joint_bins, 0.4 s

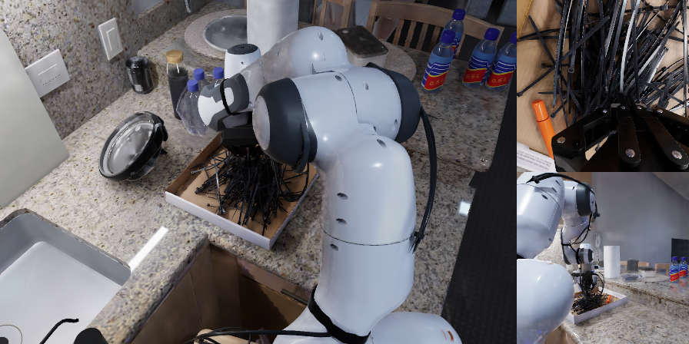R joints 21 29 11 -104 -8 132 20, 555 331 62, 0 0 -100, -29 96 0, 4. Camera -244 78 871, 68 19 -71, 26 -96 0

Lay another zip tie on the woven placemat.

128 128 128 128 128 128 128 0
